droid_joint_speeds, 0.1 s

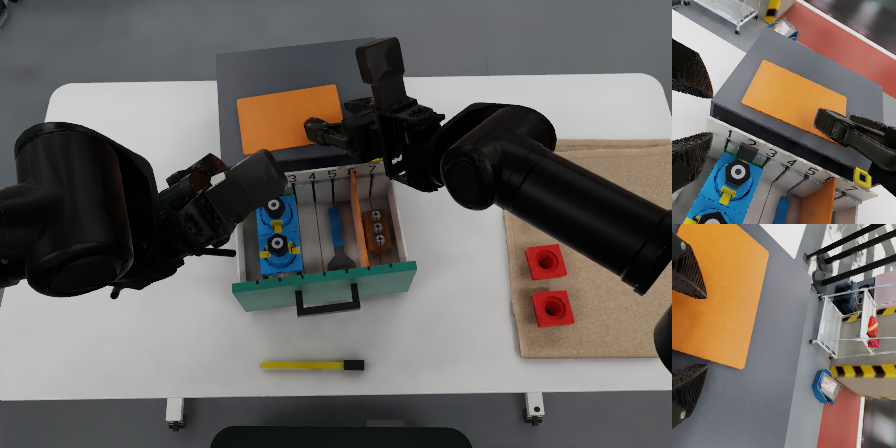R joints -74 -26 87 -72 -91 22 -16, 663 13 143, 64 47 -61, 50 -85 -14, 61. L joints -100 50 -105 -121 90 55 41, 515 150 197, 67 -9 -74, -67 -51 -54, 33. Camera 174 -3 850, 39 1 -92, 0 -100 -1

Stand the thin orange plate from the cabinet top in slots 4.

[0.00, 0.00, 0.00, 0.00, 0.00, 0.00, 0.00, 0.37, 0.02, 0.38, -0.35, -0.46, -1.25, -0.20, -0.33, 0.73]
